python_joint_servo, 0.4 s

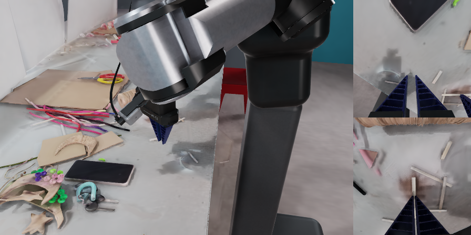R joints -72 -32 73 -98 -69 82 31, 297 -19 22, 0 0 -100, -64 -76 0, 5. L joints -56 66 -66 -131 68 81 -41, 238 169 58, 0 0 -100, 78 -62 0, 17. Camera 71 831 520, 16 -85 -50, -98 -19 0
right.servo_j([-1.259, -0.554, 1.271, -1.702, -1.208, 1.426, 0.548])
right.gripper.move(0.005)
left.servo_j([-0.981, 1.146, -1.147, -2.292, 1.189, 1.418, -0.723])
left.gripper.move(0.017)

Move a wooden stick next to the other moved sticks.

right.servo_j([-1.249, -0.546, 1.281, -1.689, -1.197, 1.415, 0.546])
right.gripper.move(0.019)
left.gripper.move(0.019)
